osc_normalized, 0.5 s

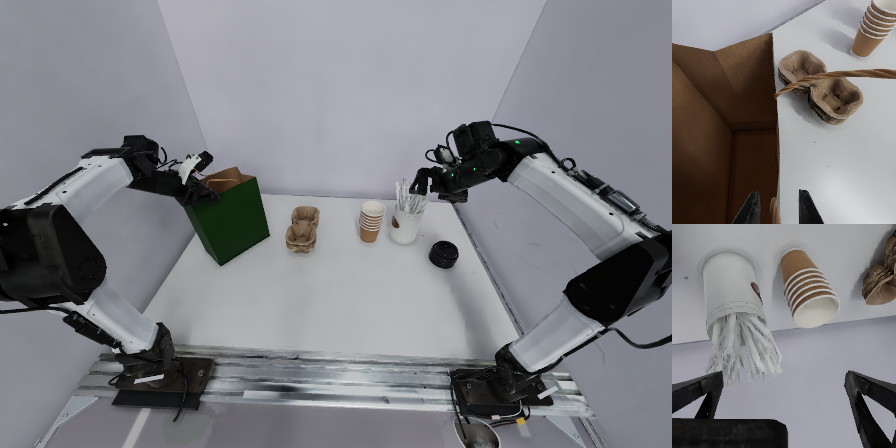R 388 -240 312, 58 29 -77, -14 96 26, 93. L 390 372 272, 53 -56 -63, -70 -72 5, 23. Camera -177 12 696, 74 0 -67, 3 -100 3

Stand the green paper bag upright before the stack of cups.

[0.000, 0.000, 0.000, 0.000, 0.000, 0.000, -1.00, 0.000, 0.004, 0.001, 0.003, -0.003, -0.004, 0.53]
